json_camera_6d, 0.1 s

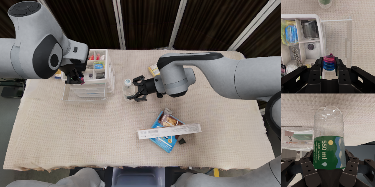R -59 -10 803, -90 22 36, 8 93 -37, 58. L -260 -67 644, 0 38 92, -4 92 -38, 22. Camera 841, 0 -37 -93
{"right": {"position": [-0.059, -0.010, 0.803], "rotation": [0.419, 0.301, 0.857, 0.083, 0.927, -0.366], "gripper": 0.058}, "left": {"position": [-0.260, -0.067, 0.644], "rotation": [0.999, 0.032, -0.017, -0.036, 0.923, -0.384], "gripper": 0.022}}

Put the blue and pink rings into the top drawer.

{"right": {"position": [-0.058, -0.007, 0.803], "rotation": [0.424, 0.302, 0.854, 0.084, 0.925, -0.370], "gripper": 0.018}, "left": {"position": [-0.266, -0.034, 0.653], "rotation": [1.000, 0.022, -0.013, -0.025, 0.928, -0.372], "gripper": 0.012}}
